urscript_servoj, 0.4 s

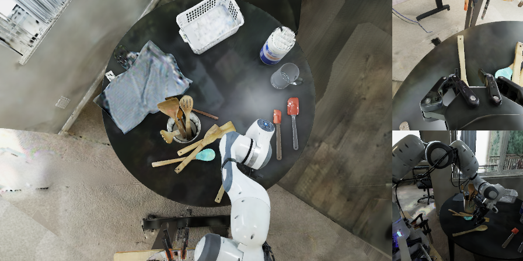R joints -30 53 6 -87 -3 105 7, 478 -219 90, -51 28 -81, 49 87 -1, 53. Camera 578 -54 1390, 7 -1 -100, -5 -100 0
servoj([-0.5284, 0.9244, 0.1082, -1.5258, -0.0463, 1.8329, 0.1147])
rq_move(100)

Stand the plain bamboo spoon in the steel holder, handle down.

servoj([-0.5179, 1.0145, 0.1048, -1.4410, -0.0758, 1.8474, 0.0665])
